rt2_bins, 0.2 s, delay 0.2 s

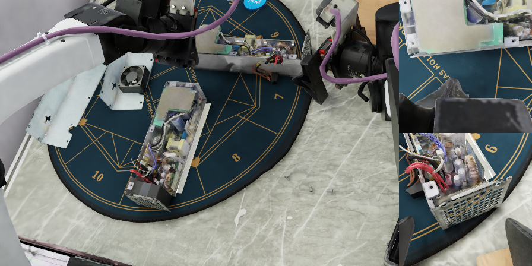R 495 -107 36, 47 85 -24, 87 -49 -3, 87. L 474 104 88, 59 -12 -80, -21 -98 -1, 0. Camera 5 -206 701, 42 36 -83, 19 -93 -31

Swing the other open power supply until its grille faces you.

0 134 131 130 128 125 143 0 131 128 120 128 128 128 255
